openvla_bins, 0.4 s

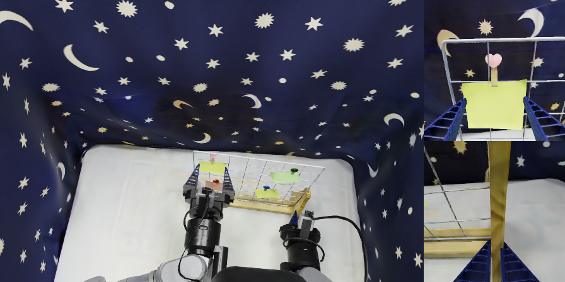R 286 239 1182, 11 -61 79, 99 12 -5, 13. L 1 77 1000, 13 -89 44, 99 12 -4, 74. Camera 1230, 2 -45 -89

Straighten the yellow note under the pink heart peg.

128 128 128 128 128 128 20 128 128 128 128 128 128 157
